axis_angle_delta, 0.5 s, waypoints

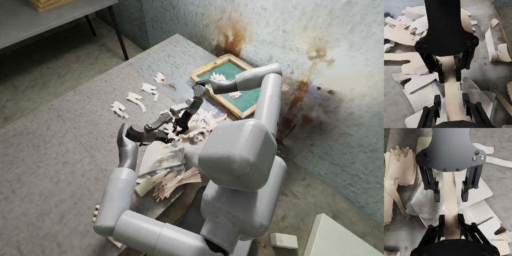R 387 -192 152, 22 71 -67, 95 -30 0, 21. L 401 -151 158, -21 -61 -77, -94 33 0, 37. Camera 48 234 1023, 27 -48 -84, -87 -49 0

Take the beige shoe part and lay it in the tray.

right rotation: 0.41 -0.84 0.35 0.2; gripper: 0.0
left position: 0.3 1.2 2.2; gripper: 4.6
